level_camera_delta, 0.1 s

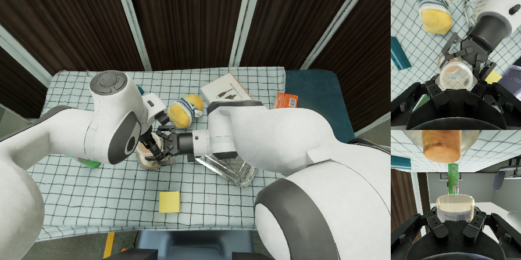R -171 681 237, -100 1 -7, 7 0 -100, 76. L -163 649 239, 1 100 0, 63 -1 -78, 79. Camera 847, -1 92 40, 100 1 0

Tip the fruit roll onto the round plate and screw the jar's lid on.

R498499501500500500460 L501505502499507500460
